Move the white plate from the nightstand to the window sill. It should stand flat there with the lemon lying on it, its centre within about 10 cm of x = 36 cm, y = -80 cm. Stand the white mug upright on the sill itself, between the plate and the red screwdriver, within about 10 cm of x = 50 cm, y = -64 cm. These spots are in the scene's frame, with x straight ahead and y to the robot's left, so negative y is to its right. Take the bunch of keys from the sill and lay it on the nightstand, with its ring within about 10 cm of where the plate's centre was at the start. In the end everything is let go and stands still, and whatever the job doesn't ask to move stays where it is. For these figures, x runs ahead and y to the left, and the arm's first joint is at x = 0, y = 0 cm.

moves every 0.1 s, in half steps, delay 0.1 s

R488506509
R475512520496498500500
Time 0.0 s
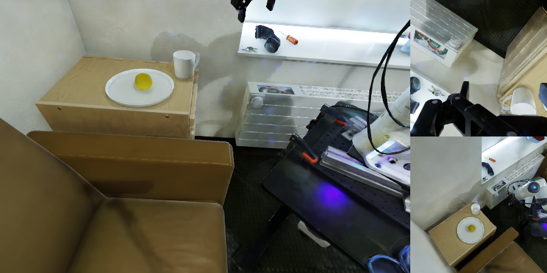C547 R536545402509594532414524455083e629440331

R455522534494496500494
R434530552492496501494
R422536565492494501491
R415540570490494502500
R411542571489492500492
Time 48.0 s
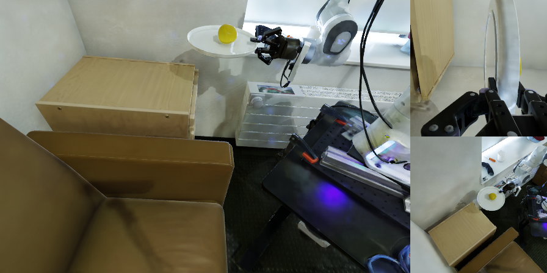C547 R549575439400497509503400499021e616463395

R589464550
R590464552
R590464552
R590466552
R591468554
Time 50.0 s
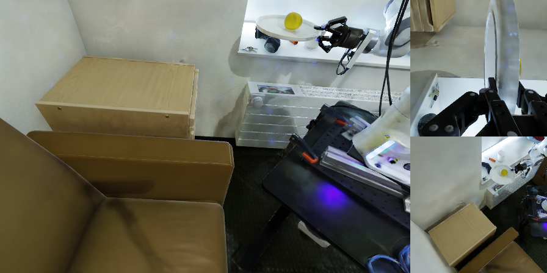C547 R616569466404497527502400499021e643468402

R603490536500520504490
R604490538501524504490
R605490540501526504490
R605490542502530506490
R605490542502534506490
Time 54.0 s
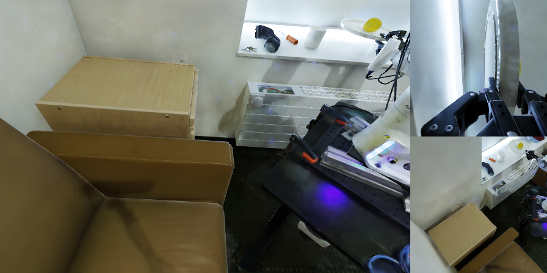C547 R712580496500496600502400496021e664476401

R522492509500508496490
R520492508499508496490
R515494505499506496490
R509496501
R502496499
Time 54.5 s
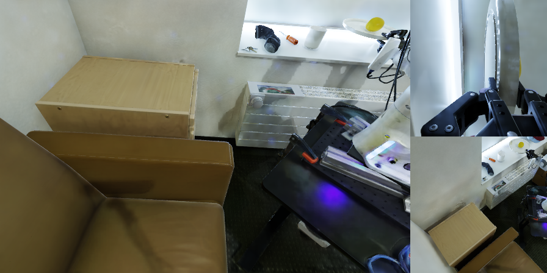C547 R715579498504496600500400496021e664476401

R499496498
R497496497
R497496497
R497496497
R497496497
R499496496
R499498496
R499498496
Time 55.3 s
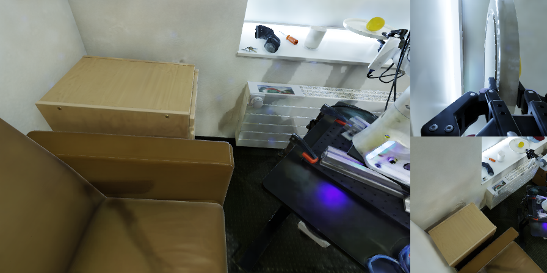C547 R716579498504496600499400496021e664476400

R497500497
R497500497
hold
hold
hold
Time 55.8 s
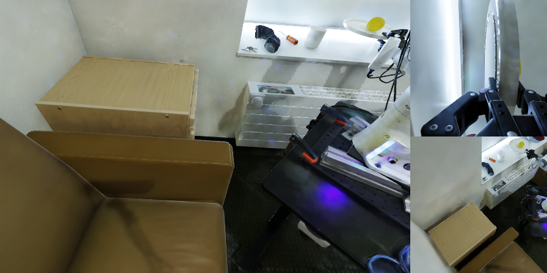C547 R715579497504496600499400496021e664476400

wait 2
R500506500
R500514500
R500532500
R500552500
R503576501
R505594502e542576527
R507604506e549590529
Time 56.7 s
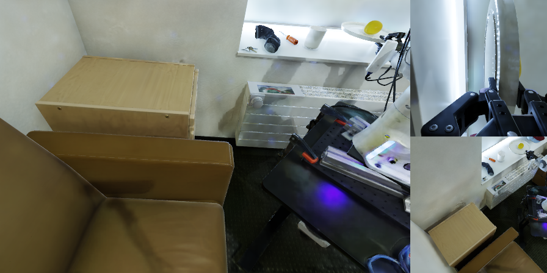C547 R714585496505499600500400499021e666479402

R510604509
R512580510506496500490
R511572511506496500490
R509564512506496500490
R505560513506496500490e534566511
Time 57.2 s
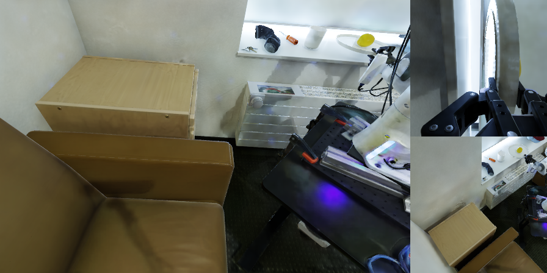C547 R715599496505500600500400500021e671488404

R503552509506496500490e534556504
R503548507504498500490
R504544505
R501542504500494500490
R498542505
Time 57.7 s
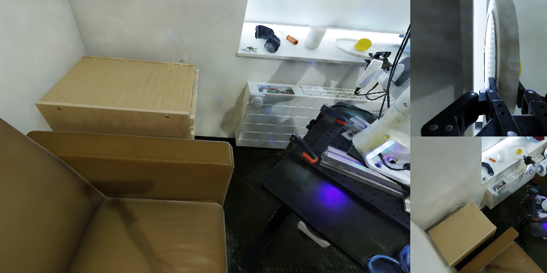C547 R716604497506499600500400499021e674493405

R498540505500494500490
R495544504498494501490e523536500
R495546504498494501490e525536497
R497542503498494501490
R499536503
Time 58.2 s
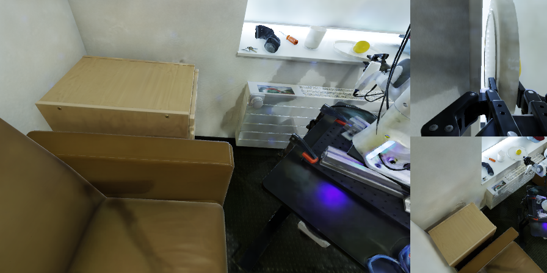C547 R716607497506500600500400500021e675495405

R499532503
R495530504498494501490
R493528505498494501490
R494526502
R498520501
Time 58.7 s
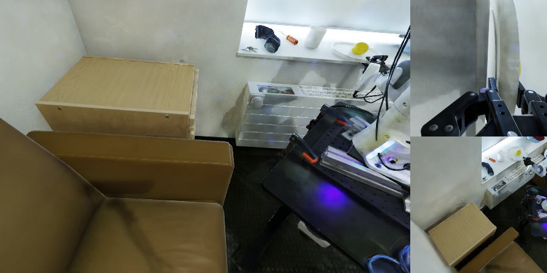C547 R715609497504500600499400500021e677496404

R500512500
R499508498
R496508495
R496506495
R496506495
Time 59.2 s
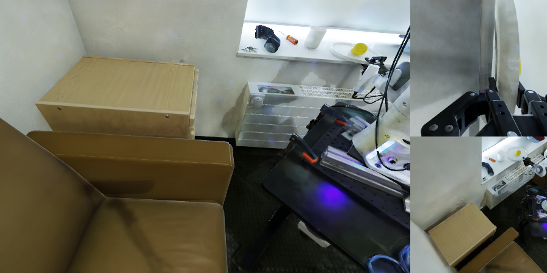C547 R715610498503500600499400500021e677498405

R496506495
R496506495
R496506495
R498504494
R499502496
R499502496
R499502496
R499502496
R499502496
R499502496
R499502496
R499502496
R499502496
R499502496498500501521
R499502496498500501521
R499502496500500500521
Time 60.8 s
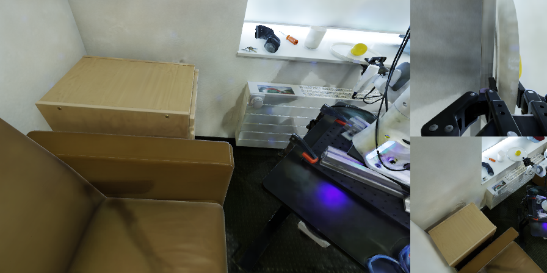C547 R715611497503500600500400500027e677498405

R499500498499500498515
R500496504501500497506
R500496506
R500496506
R502496506
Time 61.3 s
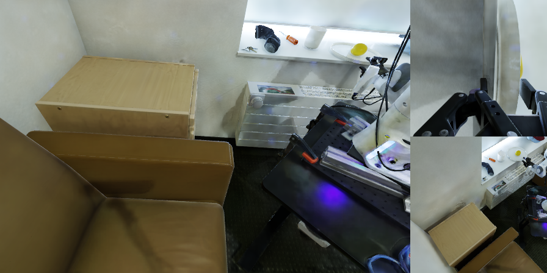C547 R715611497503500600501400500041e677498405

R502498506
R503498503
hold
hold
R501502497
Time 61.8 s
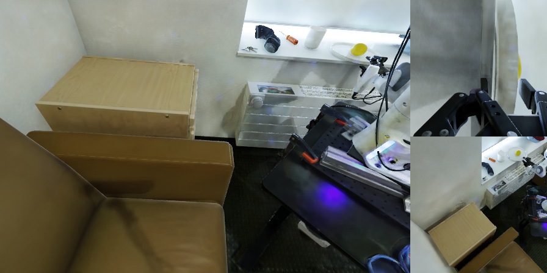C547 R715610497503500600500400500041e677498405

R502504493497500499500
R501504487
R501502480494500500500
R497502465492500501500
R493500452488500502500
